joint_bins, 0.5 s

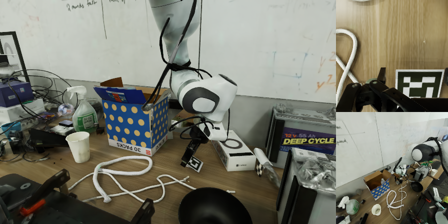R joints -7 53 -3 -104 44 146 41, 571 -47 27, -1 38 -92, 100 1 -1, 81. Camera -5 -249 451, 84 41 -35, 43 -90 -2

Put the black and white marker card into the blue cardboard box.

130 128 127 128 130 128 126 78
